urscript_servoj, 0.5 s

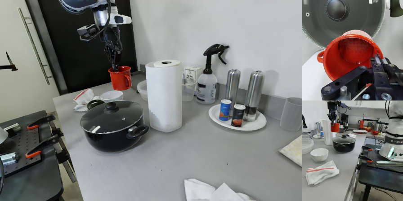R joints 9 1 -18 -135 0 136 -8, 499 -78 262, 0 2 -100, 3 100 2, 4. Camera 248 -681 409, 51 74 -44, 80 -60 -9
servoj([0.1553, 0.0147, -0.3205, -2.3482, 0.0083, 2.3706, -0.1470])
rq_move(245)

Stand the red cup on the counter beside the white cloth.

servoj([0.0800, -0.0330, -0.3950, -2.3834, -0.0477, 2.3687, -0.2464])
rq_move(255)
